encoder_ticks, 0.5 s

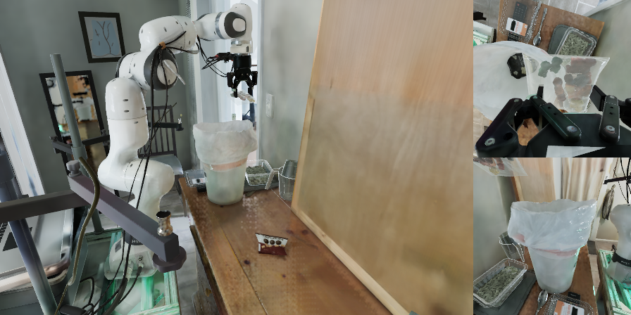R joints 56 2 -23 -81 -1 80 107, 450 294 431, 1 -3 -100, 95 30 0, 71. Camera 77 -878 635, 26 89 -37, 96 -28 0
2688,2067,1791,1131,2032,2960,3265,71

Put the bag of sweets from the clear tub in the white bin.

2696,1746,1840,730,1953,3060,3204,31
